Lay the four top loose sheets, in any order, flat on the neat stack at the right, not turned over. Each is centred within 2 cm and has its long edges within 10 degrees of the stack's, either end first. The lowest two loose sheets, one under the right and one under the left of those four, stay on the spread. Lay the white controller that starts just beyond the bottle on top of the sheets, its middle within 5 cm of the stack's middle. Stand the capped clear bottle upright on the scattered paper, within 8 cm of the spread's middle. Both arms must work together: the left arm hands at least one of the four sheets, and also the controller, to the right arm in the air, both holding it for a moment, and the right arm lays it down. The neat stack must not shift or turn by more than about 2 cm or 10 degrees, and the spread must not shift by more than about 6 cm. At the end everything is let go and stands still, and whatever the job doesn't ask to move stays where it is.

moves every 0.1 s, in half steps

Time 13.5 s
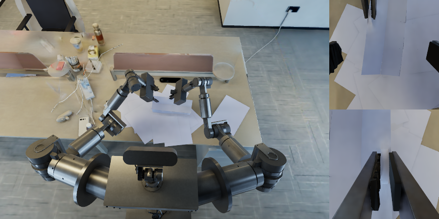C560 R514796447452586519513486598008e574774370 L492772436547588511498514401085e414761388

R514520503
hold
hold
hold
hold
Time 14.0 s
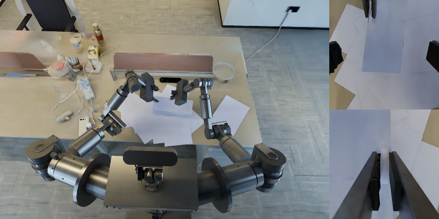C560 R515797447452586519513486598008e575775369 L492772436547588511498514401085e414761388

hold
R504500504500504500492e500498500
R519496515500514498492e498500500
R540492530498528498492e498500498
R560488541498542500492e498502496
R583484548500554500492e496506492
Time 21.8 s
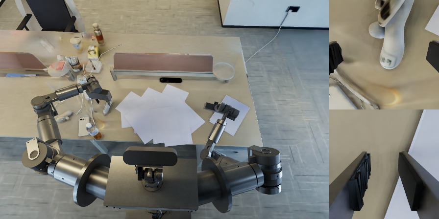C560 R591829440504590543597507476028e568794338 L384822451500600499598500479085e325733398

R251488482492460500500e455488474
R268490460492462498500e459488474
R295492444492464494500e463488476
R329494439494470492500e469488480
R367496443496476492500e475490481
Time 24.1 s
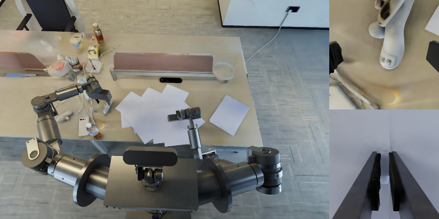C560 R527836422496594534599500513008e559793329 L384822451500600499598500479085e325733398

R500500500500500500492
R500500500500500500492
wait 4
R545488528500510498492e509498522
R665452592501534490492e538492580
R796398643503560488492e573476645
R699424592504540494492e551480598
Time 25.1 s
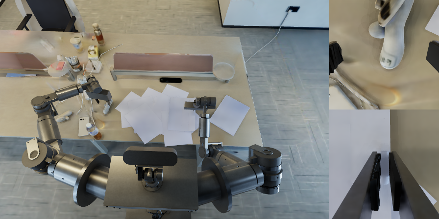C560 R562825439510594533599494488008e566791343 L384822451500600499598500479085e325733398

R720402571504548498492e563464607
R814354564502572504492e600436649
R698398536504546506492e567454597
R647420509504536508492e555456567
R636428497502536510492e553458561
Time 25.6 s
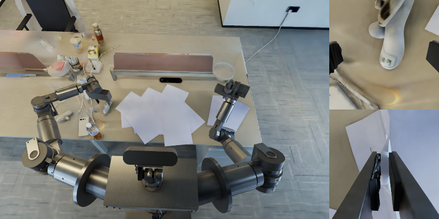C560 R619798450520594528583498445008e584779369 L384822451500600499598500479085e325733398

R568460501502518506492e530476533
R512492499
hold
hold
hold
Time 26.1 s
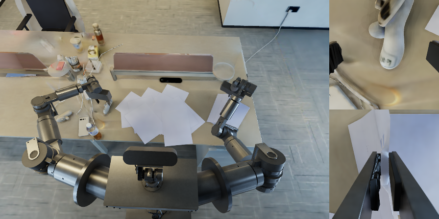C560 R624795449520594528581500441008e587777372 L384822451500600499598500479085e325733398

R506510498e500504496
R526534491502496504492e499518484
R549566478502494506492e498532470
R572594458502496506492e498542456
R591610439e499548448
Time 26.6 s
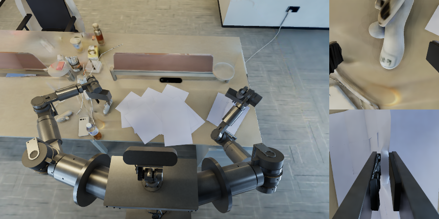C560 R638810443516594531583504444008e587784366 L384822451500600499598500479085e325733398

R602614421498504500492e501546446
R600606411496506496492e501542448
R584584416496504494492e500534456
R553552441496504496492e501520472
R519520477e499508490
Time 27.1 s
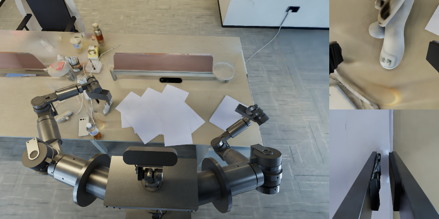C560 R658831425520594527581500441008e588792356 L384822451500600499598500479085e325733398

R502504496
hold
hold
hold
hold
R500500500500500500520
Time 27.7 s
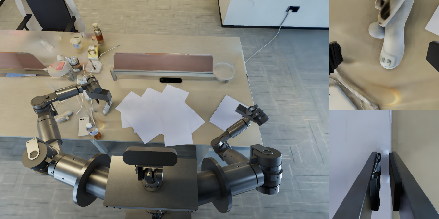C560 R658831425520594527581500441014e588792356 L384822451500600499598500479085e325733398

R500498500500500500520
R500498500500500500508
hold
hold
hold
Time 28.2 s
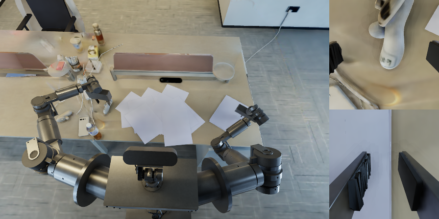C560 R658831425520594527581500441028e587792355 L384822451500600499598500479085e325733398

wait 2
R486500505500496500500e494502494
R443500517500486498500e479506481
R387500528500476498500e460510462
R333500528500466498500e445512447
R291500523498458498500e435512433
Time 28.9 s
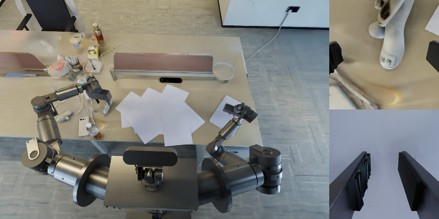C560 R629831431516594531591498459028e578794347 L384822451500600499598500479085e325733398

R262502506498454498500e430508425
R247498485500452500500e430506417
R246494461500452502500e434500417
R265490446500458502500e442496423
R301488440500464502500e453494434
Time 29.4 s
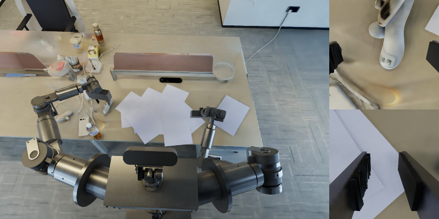C560 R566829423501594535600499500028e562795327 L384822451500600499598500479085e325733398

R349488446500472504500e465494450
R412492464498484502500e481494471
R467496486498494500500e492498490
R494498496
hold
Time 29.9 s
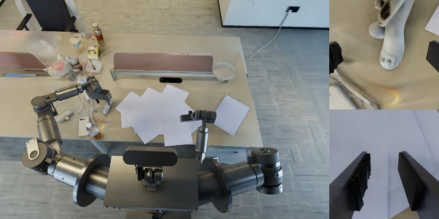C560 R550827417497594534599500510028e558794321 L384822451500600499598500479085e325733398

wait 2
R500520500e506506492
R502552502e513514479
R504558500500502500500e515516477
R504530496e509508488
R502508498
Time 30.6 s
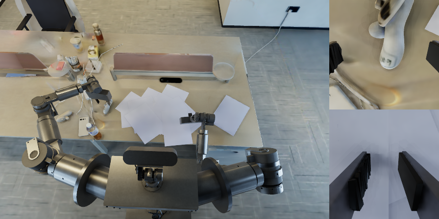C560 R550836417497594534600500509028e560796318 L384822451500600499598500479085e325733398

hold
hold
hold
R500500500500500500472
R500500500500500500472
R500500500500500500492
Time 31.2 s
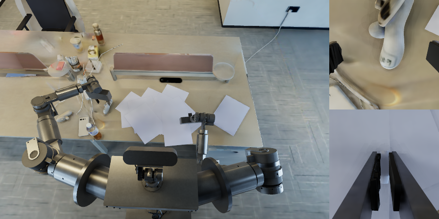C560 R550836417497594534600500509008e560796320 L384822451500600499598500479085e325733398

R500500500500500500492
R500500500500500500492
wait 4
R523492517500506498492e503498516
R583470558502520494492e515492561
R653438604503536490492e530480615
R705404626503552490492e542460656
R728376621504562496492e553436674
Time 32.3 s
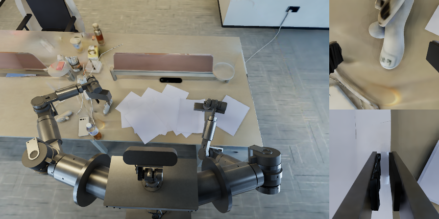C560 R586821439514593533597493478008e567790343 L384822451500600499598500479085e325733398

R725362597504562504492e561418669
R697368564504558508492e561410645
R650392537502546510492e554420609
R589434518502528510492e535446564
R534474506502510504492e513478523
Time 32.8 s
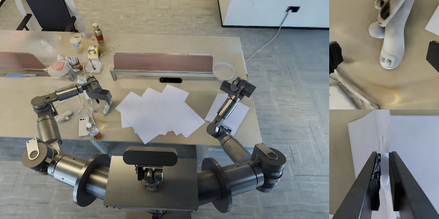C560 R625795451520594528581500441008e579772373 L384822451500600499598500479085e325733398

R506494500
hold
hold
hold
R514524493500498502492e504512492
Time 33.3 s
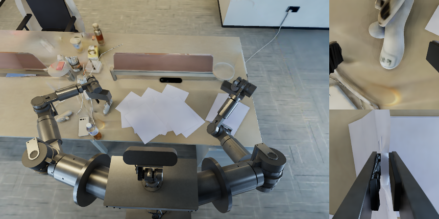C560 R626796450520594528581500442008e580773372 L384822451500600499598500479085e325733398

R554584467500496506492e516544469
R607642431498498506492e529576444
R645662395498502502492e538588428
R646640381498504496492e538580426
R603588407498506494492e525552447
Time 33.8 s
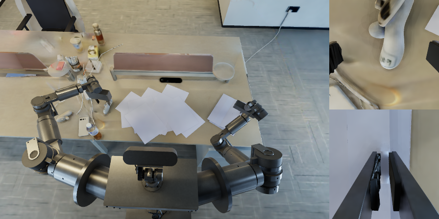C560 R656828429519594528581501442008e587789359 L384822451500600499598500479085e325733398

R542534458e509520478
R508508492
hold
hold
hold
hold
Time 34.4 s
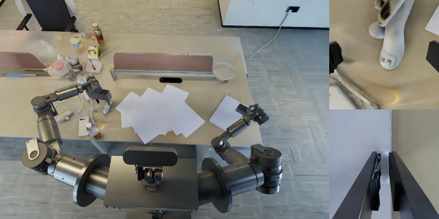C560 R659831426520594528581500441008e588791357 L384822451500600499598500479085e325733398

R500498500500500500520
R500498500500500500520
R500498500500500500508
hold
hold
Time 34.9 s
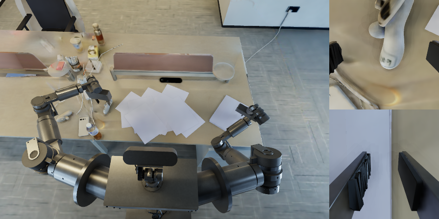C560 R659831426520594528581500441028e588791357 L384822451500600499598500479085e325733398

hold
hold
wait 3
R490500506500496500500e498500498
R457496524502488500500e490500495
R412492546502478502500e478500491
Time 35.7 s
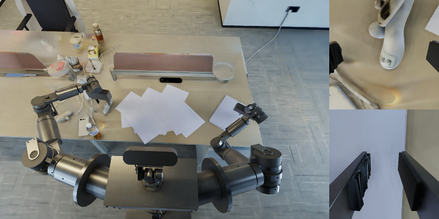C560 R652830430518594530584501446028e586791356 L384822451500600499598500479085e325733398

R367490563502470504500e469498488
R327488567502462504500e459496484
R291486561500452504500e453496480
R262486544500448504500e451494476
R245486521498446504500e447494473
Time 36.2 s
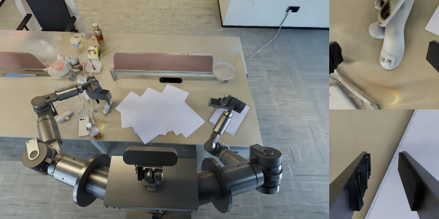C560 R598826445501594534599505485028e575790351 L384822451500600499598500479085e325733398

R235490491496444502500e448492471
R238492465496444500500e448492469
R253496438494444498500e450492468
R274500417492446494500e454490468
R301504404494452492500e458492470
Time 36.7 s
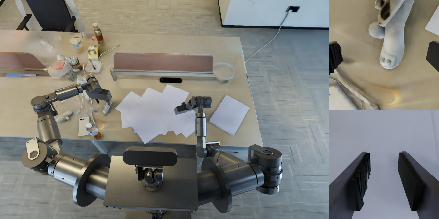C560 R533825430487596525593503536028e562788343 L384822451500600499598500479085e325733398

R333508400494458492500e464494470
R367510405494464492500e471494473
R398508419496472492500e477494479
R431508437498480494500e483496485
R462504464498488496500e489498489
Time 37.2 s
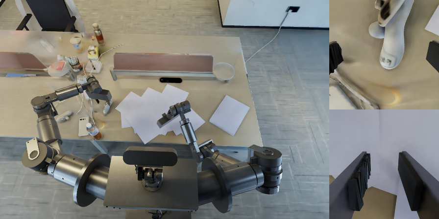C560 R505827410487598517581500559028e556787337 L384822451500600499598500479085e325733398

R485502485e496498496
R496500498
hold
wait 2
R500518500e506508494
R500552500e513516487
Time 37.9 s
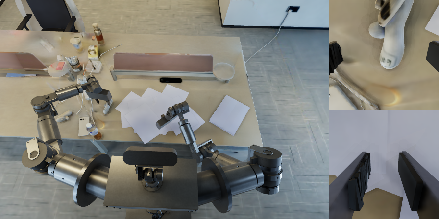C560 R503831409488598517580500560028e556787337 L384822451500600499598500479085e325733398

R502558498e513518485
R504530498e508510492
R502506500
hold
hold
hold
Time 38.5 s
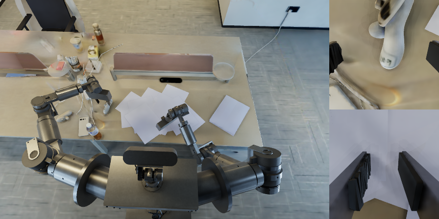C560 R503836409488598516580500560028e557789335 L384822451500600499598500479085e325733398

R500500500500500502472
R500500500500500502472
R500502498500500500493
R500502498500500500493
R500500500500500500493
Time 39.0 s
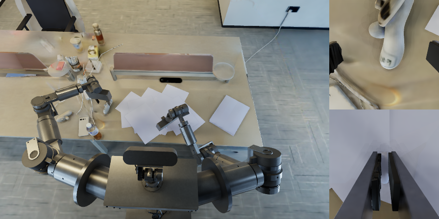C560 R503837409487598516580500560007e557789335 L384822451500600499598500479085e325733398

hold
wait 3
R502472506e494492508
R511410513e485474529
R517366515e480460543
R513388511e484466537
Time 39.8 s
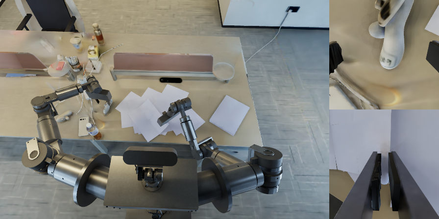C560 R506818410488598516580500560007e555784340 L384822451500600499598500479085e325733398

R504450508e493484516
R500490504
hold
hold
hold
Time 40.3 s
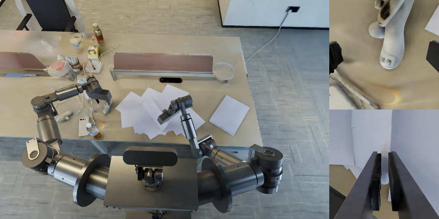C560 R506814411487598516580500560007e555782343 L384822451500600499598500479085e325733398

R525496513502508500493e506502504
R594484547502534498493e521506517
R682470577502564496493e540510534
R750460580504588498493e556512545
R791458553502604500493e569514549
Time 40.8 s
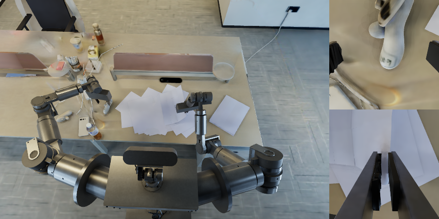C560 R550807425500598522600497510007e563784350 L384822451500600499598500479085e325733398

R797460515500610502494e573512548
R765466481500602504494e568508543
R702476462500582504494e556506531
R619486468500552502494e535504518
R543494486500520502494e514502507
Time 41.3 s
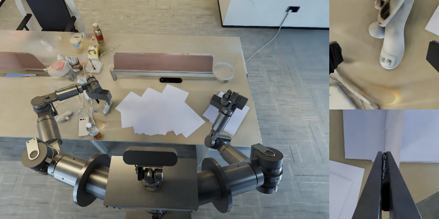C560 R602800420512598517581500442000e577786358 L384822451500600499598500479085e325733398

R508500498
hold
hold
hold
hold
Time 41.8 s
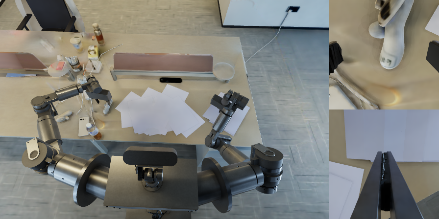C560 R603800420512598517581500441000e577786359 L384822451500600499598500479085e325733398

hold
hold
hold
hold
hold
